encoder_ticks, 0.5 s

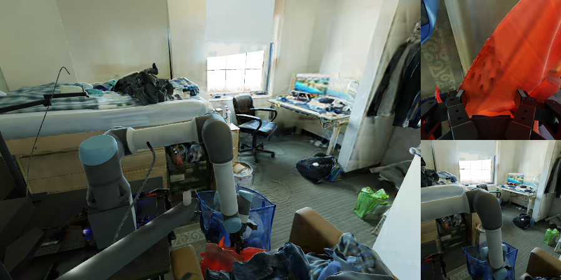R joints -196 -7 88 -154 -116 -2, -117 -503 529, -35 37 -86, -91 9 41, 61. Camera -711 -129 1434, 85 -35 -39, -38 -93 0
-180,1965,3052,293,729,2026,61

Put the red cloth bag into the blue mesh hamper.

-179,1958,3053,293,729,2026,21
